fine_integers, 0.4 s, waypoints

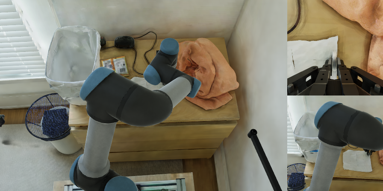R 542 -215 40, -1 -1 -100, 1 -100 1, 9. Camera -198 -68 1357, 45 -2 -89, -5 -100 0
54227,-21477,4021,31302,216,-201,888

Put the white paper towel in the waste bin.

59304,-18598,17305,30162,-57,-633,4
